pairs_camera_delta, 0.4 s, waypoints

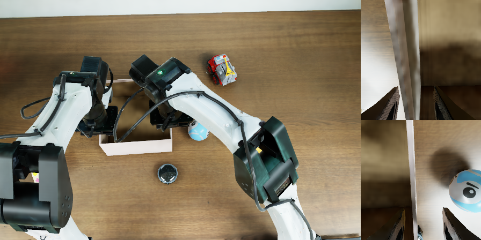R -19 8 865, 3 34 94, 100 -6 -1, 35. L -206 30 873, -4 40 92, 100 -2 5, 35. Camera 895, 1 -37 -93

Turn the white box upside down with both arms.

R: position x=-10 y=-5 z=+11 rotation rx=-8.5 ry=-1.8 rz=+0.0 grip=+1 | L: position x=+0 y=-21 z=-1 rotation rx=-5.2 ry=+0.6 rz=-1.4 grip=+1
